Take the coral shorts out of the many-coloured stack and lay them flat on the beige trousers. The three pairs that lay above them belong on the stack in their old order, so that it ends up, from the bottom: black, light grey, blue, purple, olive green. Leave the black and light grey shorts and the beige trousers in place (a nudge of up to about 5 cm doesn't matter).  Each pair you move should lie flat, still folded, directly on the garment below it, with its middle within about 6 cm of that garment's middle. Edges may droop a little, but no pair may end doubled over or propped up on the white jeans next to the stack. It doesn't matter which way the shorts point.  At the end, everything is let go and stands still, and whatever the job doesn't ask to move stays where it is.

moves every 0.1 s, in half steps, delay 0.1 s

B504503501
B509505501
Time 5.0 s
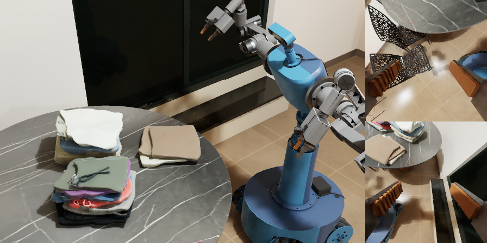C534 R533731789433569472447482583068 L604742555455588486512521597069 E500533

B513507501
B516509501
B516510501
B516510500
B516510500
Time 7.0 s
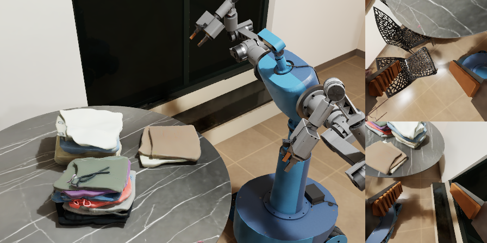C534 R518731771433569472446482582068 L591742538456588486511521597069 E500533

B516510501
B517510500
B517510501
B517509501
B517509500
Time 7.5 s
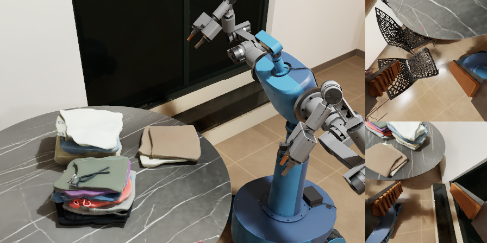C534 R514731766433569471446482582068 L587742533456588486511521597069 E500533

B516509500
B516510501
B516510501
B516510501
B517510501
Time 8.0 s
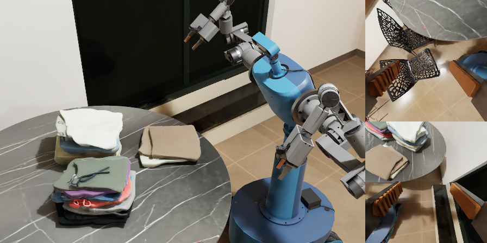C534 R511731761433569471446482582068 L584742528456588486511521597069 E500533

B517510500
B517510500
B517509501
B516509501
B516509501
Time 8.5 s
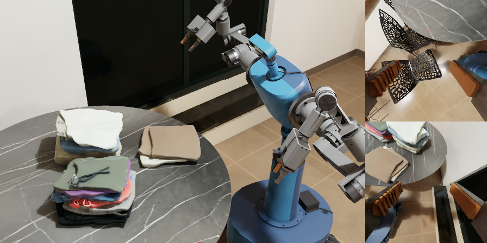C534 R507731756433569471446482582068 L580742523456588486511521597069 E500533

B516510500
B516510500
B517510501
B517510501
B517510501
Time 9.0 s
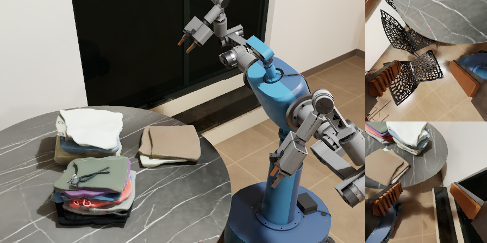C534 R503731752433569471446482582068 L577742518456588485511521597069 E500533

B516510500
B516509500
B516509501
B516509501
B517510501
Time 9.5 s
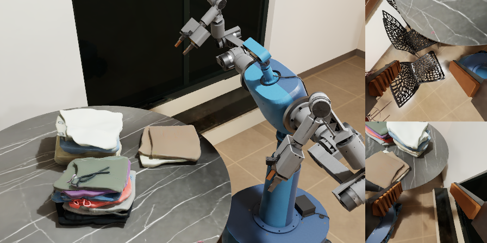C534 R499731747433569471446482582068 L573742514456588485511521597069 E500533

B517510501
B517510500
B517510500
B516509501
B516509501
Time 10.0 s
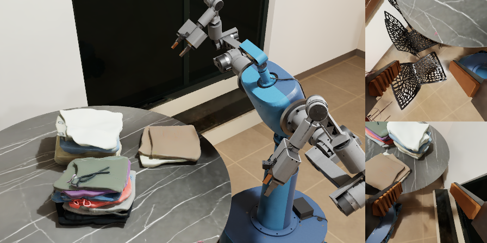C534 R495731742433569471446482582068 L570742509456588485511521597069 E500533

B516509501
B516510501
B517510500
B517510500
B517510501
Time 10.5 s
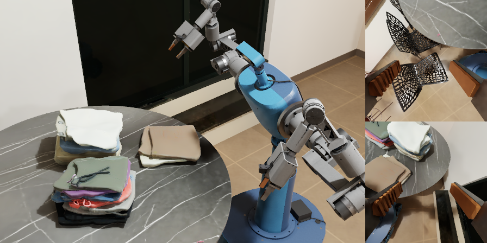C534 R491731737433569471445482582068 L566742504456588485511521597069 E500533

B517510501
B516510501
B516509500
B516509500
B516509501
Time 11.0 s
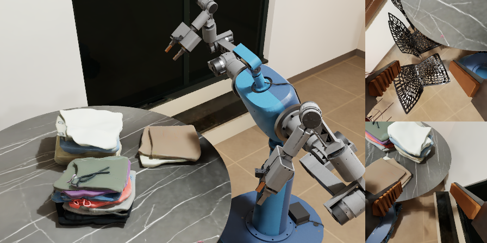C534 R487731732433569471445482582068 L562742499456588485511521597069 E500533

B517510501
B517510501
B517510501
B517510501
B516510500
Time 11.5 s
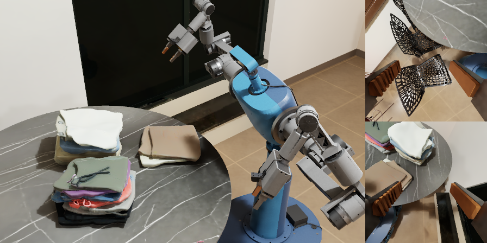C534 R484731727434569471445482582068 L559742494456588485510521597069 E500533

B516510500
B516509501
B516509501
B517509501
B517510500
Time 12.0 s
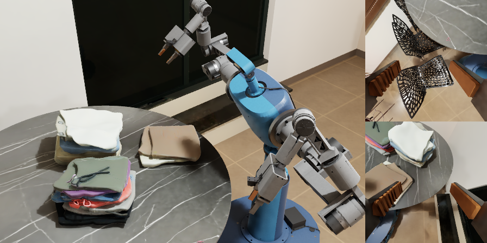C534 R480731722434569471445482582068 L555742490456588485510521597069 E500533

B517510500
B517510501
B512507501
B508505500
hold
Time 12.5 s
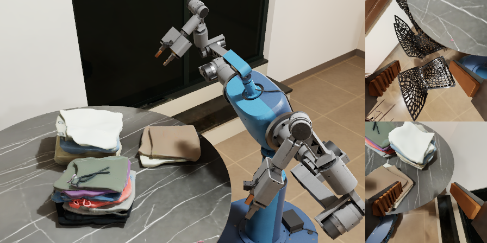C534 R476731718434569471445482582068 L552742485456588485510521597069 E499534

hold
hold
E410631
E410631
E453588
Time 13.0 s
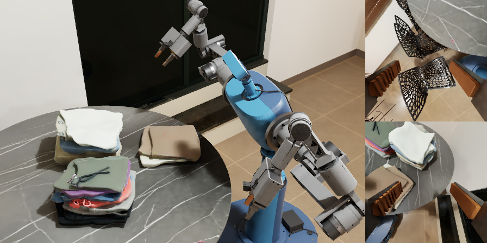C534 R476731717434569471445482582068 L552742485456588485510521597069 E491543

E491525
hold
hold
R462490480513498508500 L455498491486508500494
R424480461528498515500 L410498480472514499494
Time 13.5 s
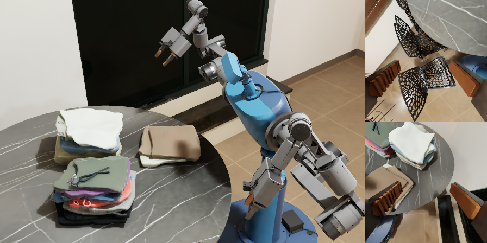C534 R474731716433568472445480581068 L550742484455588484511524596067 E482559

R415486448534494516494 L395502484468518496493
R416492438532490516494 L396506492468520498494
R422500427530486516495 L397512502470522499493
R429506419530484516500 L400516511472524497494
R437514412531480514500 L403518519474524497493
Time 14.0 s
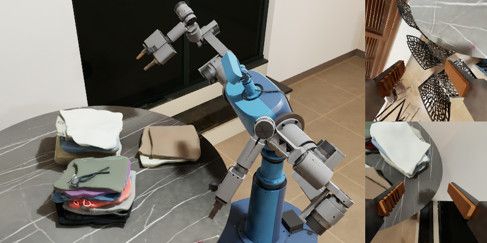C534 R453728701424563485445450567061 L523743482452582468528549582055 E482559

R442520407529478513500 L407520524476524499495
R451526402525476511494 L412524530476526499494
R459532399525474511494 L416526535476526497495
R470538396523474509495 L419528541480526498495
R478542393519474506500 L424530546482526500500
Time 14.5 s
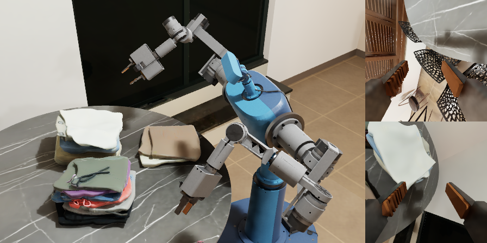C534 R439734676420558483440430539054 L499749490445575463546565561045 E482559

R486548392517472506500 L430530550482526500495
R492552390517472506500 L434532553482526500500
R500556391516472504494 L439532556484526500495
R506558392514472502494 L443532558486526500500
R512560395514474502494 L449532561486524500495
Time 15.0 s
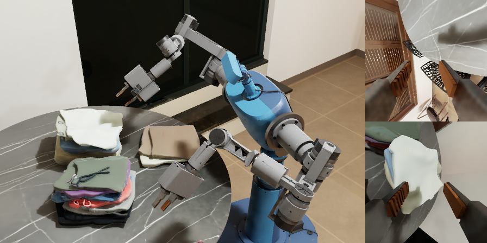C534 R437747647423557472438423512048 L482757503436569466558573537038 E482559

R518560397512476501495 L453532563486524500500
R525560404510476499495 L457532564488524501500
R526560408510478497500 L459532564490522501500
R530556415510480497495 L464532566490522501495
R534556417508480497495 L468530567490522501495
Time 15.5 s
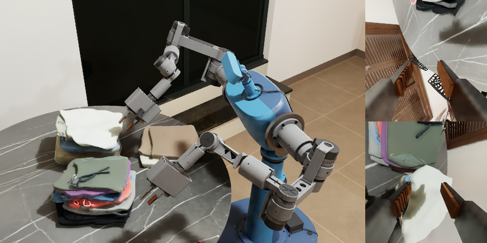C534 R442762622430561462437423491039 L470765520428564473563576515032 E482559

R535554423506482497495 L470528567492522501495
R536552428506484497500 L472528567492522501500
R536550434506486497495 L476528566492522501500
R537548438507488495500 L480528566492520503500
R539544442507488495495 L484526567494520503495
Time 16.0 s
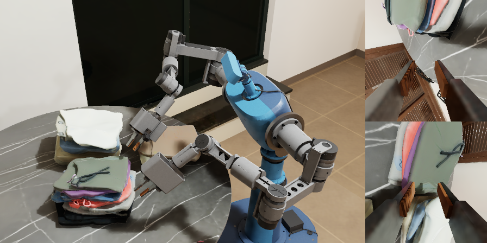C534 R450775603438566457438426476031 L463772537423561483563578496027 E482559

R540542446504488496500 L484524567494520501495
R538540450504490496500 L487524565494518501500
R535538454504490496500 L488522567496518504500
R523520474502494498500 L494514538498510502500
R507506493 L499504510
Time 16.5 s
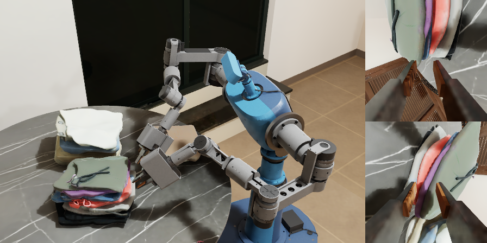C534 R460785590445570454438429467027 L459778554420559493559579482023 E482559

hold
hold
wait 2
L486510498
L474518499
L472520501
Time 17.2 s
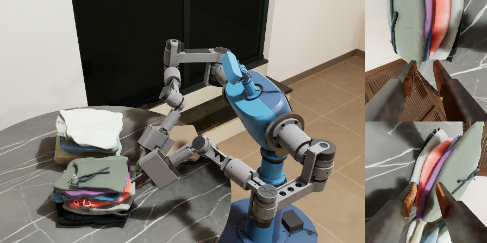C534 R460786589445570454438429467027 L457779554420559493559578481023 E482559

L472520501
L484512500
L496504502
hold
hold
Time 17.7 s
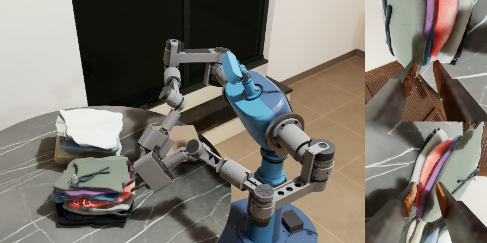C534 R460786589445570454438429467027 L453782553420559493559578481023 E482559

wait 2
L486510500
L474518501
L472522503
L471522505500498500500
L471516505
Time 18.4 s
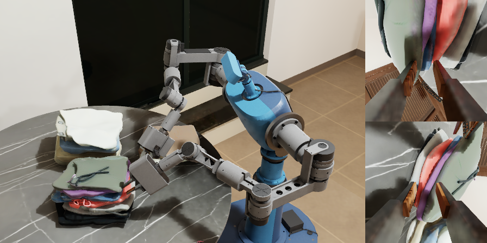C534 R460786589445570454438429467027 L448786553419559493559579481022 E482559

L473510503
L476508501
L476508501
L482506502
L489504505
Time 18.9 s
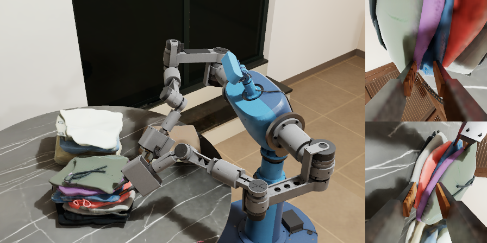C534 R461786588445569453438429467027 L441787553419558491559579482022 E482559

L491502505500500500492
L491502505500500500492
L493504505500500498480
L497502506502502498483
R500502504 L500502504502502500491
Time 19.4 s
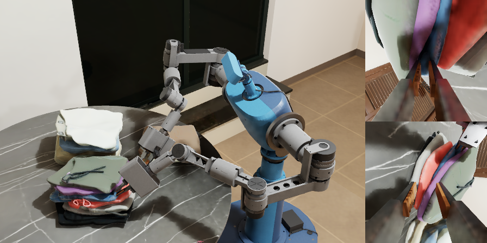C534 R461786588445570453438429466027 L440787552420559491560578482010 E482559

L498502504500500500491
L498502504500500500491
L498502504
L498502504
L500502504
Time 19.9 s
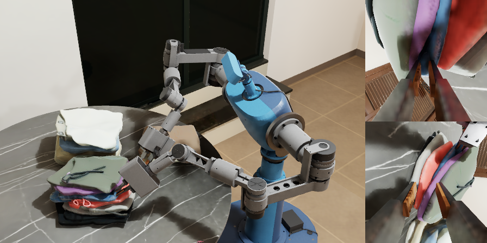C534 R461786588445570453438429466027 L440787552420559491560578482009 E482559

hold
L498502504
L498502504
L500502504
hold
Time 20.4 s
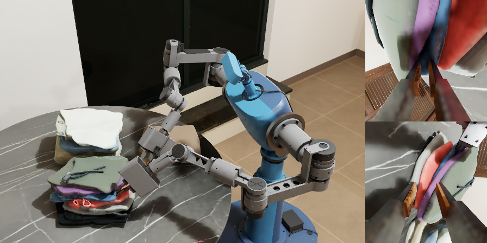C534 R461786588445570453438429466027 L440787552420559491559578482009 E482559

R492508497 L496492503
R487514492 L496482503
R487518492500504500500 L496474503
R487518490 L496472503
R487518490 L496468503
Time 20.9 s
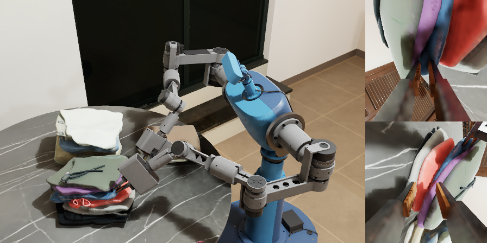C534 R458788586444569454438429467027 L439783552420559491560578482009 E482559

R485518492500502498500 L496466503
R485518492 L496464503
R485516490500504500500 L498462504
R485516490 L498462502
R487516488 L498462500
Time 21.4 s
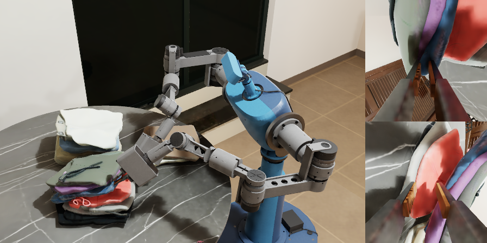C534 R454792584443570456437429469027 L438774554420559492560578483009 E482559

R493510493 L500478500
R500504498 L500494500
hold
hold
hold
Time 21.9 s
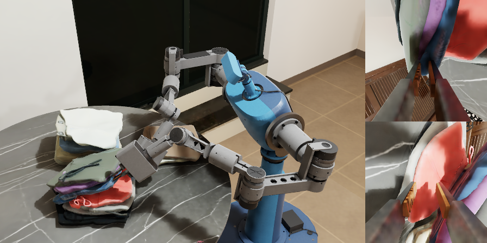C534 R452794583443570456437429469027 L438770554420559492559578482009 E482559

R496510496
R493520487
R491522487
R493520487
R493516489
R493512491
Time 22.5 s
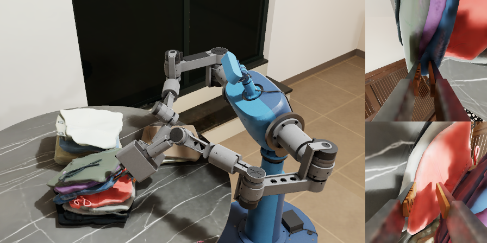C534 R450798581443570456437429469027 L438770554420559492560578482009 E482559

R494506495
hold
R496500498
R493498495
R491496495500500500490
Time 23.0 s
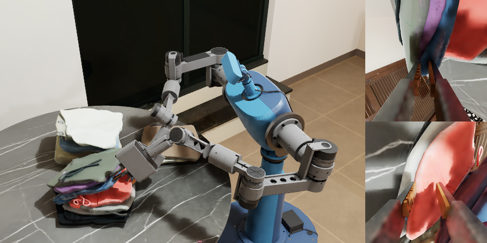C534 R449799579443570456437429469027 L438770554420559492560578482009 E482559

R489494495500500500490
R492496495500500500479
R496498498500500500481
R500498500500500500487
R500498500500500502487
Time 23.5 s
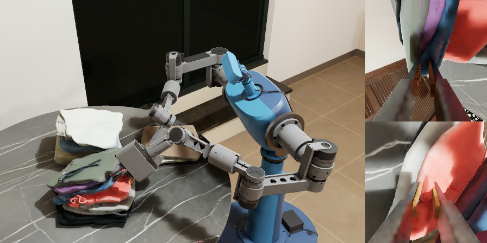C534 R448799579444570456436430469014 L438770555420559492559578482009 E482559

R498500500500500502487
hold
hold
hold
R516492504500498496490 L504502498
R529484509501500494490 L510500499
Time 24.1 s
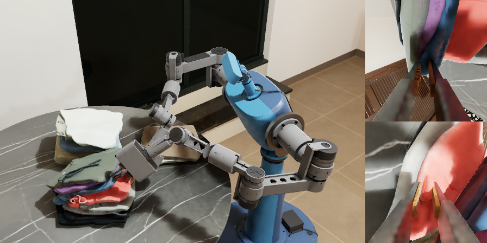C534 R449798579444570456436430469014 L438771555420559492560578482009 E482559

R539480512503500492490 L512500499
R545480515503500490490 L510500497
R554480522503498488490 L510500497
R557480529503496488490 L513500495
R560482537503494488490 L512500497
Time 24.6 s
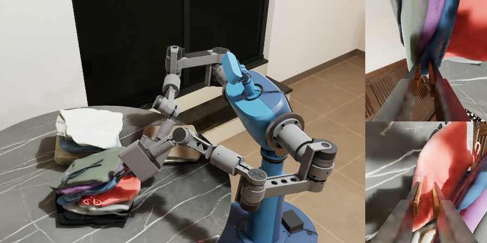C534 R459793584450575457431436467012 L441771555420559493559578481009 E482559

R564482543504492486490 L510500497
R560484553504488484490 L510498497
R560486561506486485490 L511498495
R556488573506482485490 L511500495
R553490580506478485491 L512500497
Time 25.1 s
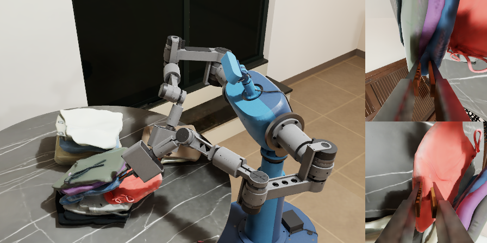C534 R477789597466583456428447456010 L444771555420559493559578482009 E482559

R544492589506476485491 L512498497
R537492597508472487491 L512498497
R529494602507470489491 L511498495
R524494605505466489491 L511498495
R516494608505464492491 L508508497
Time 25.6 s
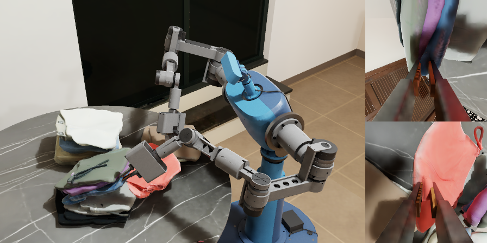C534 R489787624492589455442459430010 L447771554420559493559578482009 E482559

R510496610503462494491 L504516498
R506500609501462494491 L504526498
R502504609500462496491 L506532497
R500510607500466498491 L506536497
R500512603500472498491 L506542499
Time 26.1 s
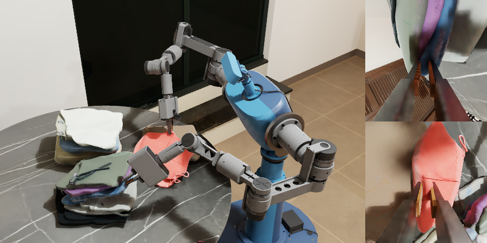C534 R490787650509589456471460413009 L449777553420559493560578481009 E482559

R501514597500476498491 L506542499
R502516591500480498491 L506540499
R502520583502486498491 L506534499
R503520577500490498491 L504530498
R506518569500492498491 L504526500
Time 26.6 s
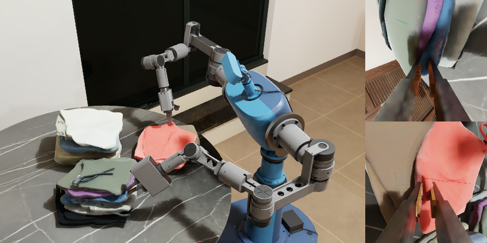C534 R490792673518590459491460409009 L451787552420559492560578482009 E482559

R507518563502496498492 L502522500
R508516553500498498492 L502516500
R507514545500498498492 L502510502
R505508525 L500504502
R503502508
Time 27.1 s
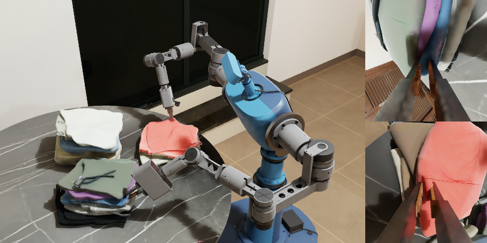C534 R491796687521589460496460408009 L451791551420559492559578482009 E482559

hold
hold
R502500500500502500514 L500500502500500500514
R502500500500502500514 L500500500500500500514
R502500502500500498505 L500500500500500500505
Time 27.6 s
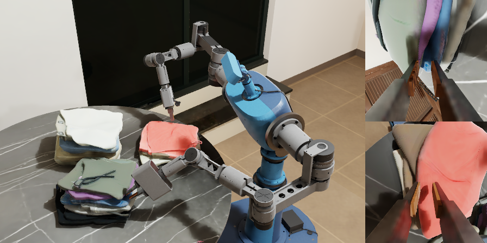C534 R491796687521590461496461408020 L451791551420559492559578482020 E482559

hold
hold
hold
hold
hold
R495484507 L514490504
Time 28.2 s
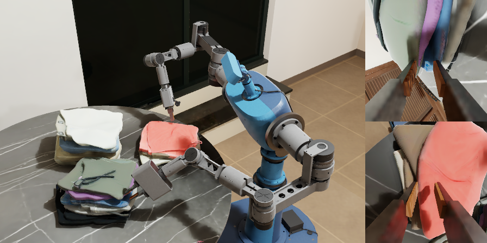C534 R491796687521589461495461408023 L451791552420559492559578482023 E482559

R492468513 L528478503
R489454521 L536464502
R487444527 L542458503
R480434534500500502507 L548444504500500500506
R477426540500500502507 L552432502500500500506
